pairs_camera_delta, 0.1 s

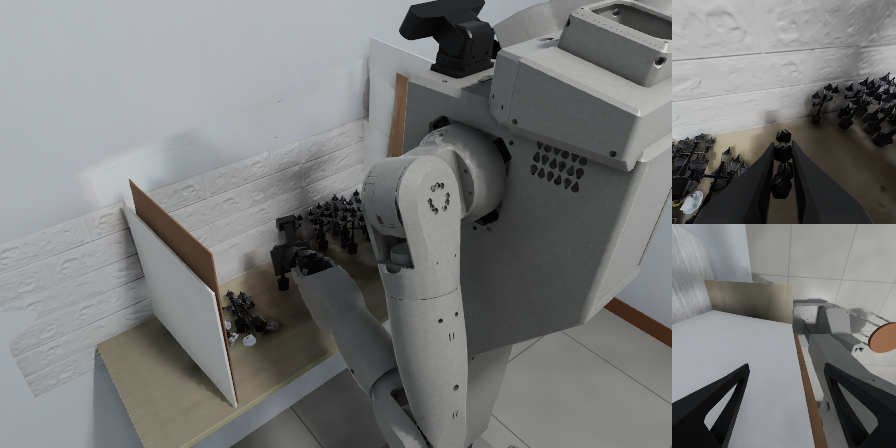R 338 -216 1300, -2 83 56, 64 44 -63, 90. L -146 71 1334, -43 -15 89, 89 -25 39, 21. Camera 965, 0 -83 -56

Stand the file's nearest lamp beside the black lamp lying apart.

R: rotation rx=+0.1 ry=+0.0 rz=+0.1 grip=-1 | L: position x=-4 y=+6 z=-2 rotation rx=+0.2 ry=-3.8 rz=-3.5 grip=-12
